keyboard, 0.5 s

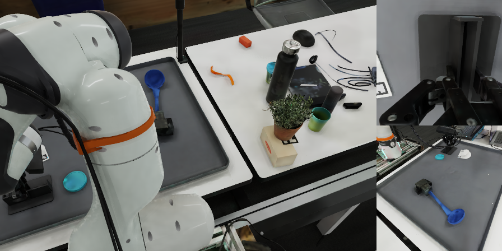R -501 845 428, 0 100 -2, 36 -2 -93, 28. Camera 869, 0 77 64, 100 0 0

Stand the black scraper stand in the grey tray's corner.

> d1 r38 s1 x28
